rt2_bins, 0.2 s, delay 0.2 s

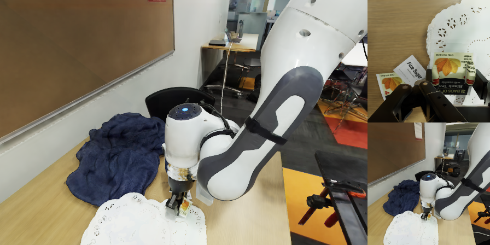R 624 41 37, 3 0 -100, 10 100 1, 54. Camera 513 346 566, 26 -79 -56, -95 -32 1

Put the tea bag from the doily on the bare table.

0 128 128 127 129 128 128 96
